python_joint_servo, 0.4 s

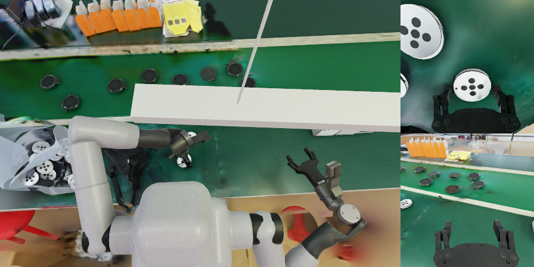R joints -40 17 72 -119 32 26 72, 256 -443 214, 91 34 -25, 35 -94 -1, 72. L joints -105 11 124 -104 -143 46 35, 302 11 20, 0 1 -100, -84 -54 0, 72. Camera 25 -50 1111, 35 -2 -94, -4 -100 0
right.servo_j([-0.703, 0.291, 1.254, -2.081, 0.567, 0.462, 1.250])
right.gripper.move(0.072)
left.servo_j([-1.833, 0.196, 2.169, -1.816, -2.504, 0.810, 0.617])
left.gripper.move(0.072)

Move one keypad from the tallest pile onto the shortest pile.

left.servo_j([-1.871, 0.166, 2.108, -1.644, -2.492, 0.977, 0.534])
